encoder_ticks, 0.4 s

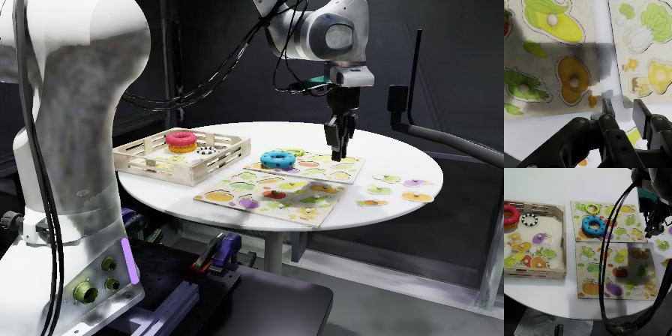R joints 2 34 -24 -110 18 138 70, 586 -225 80, 1 0 -100, 98 -19 1, 26. Camera -346 -408 371, 86 38 -33, 40 -92 0
2067,2436,1777,800,2252,3617,2846,26

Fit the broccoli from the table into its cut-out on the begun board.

2025,2516,1742,893,2307,3574,2997,26
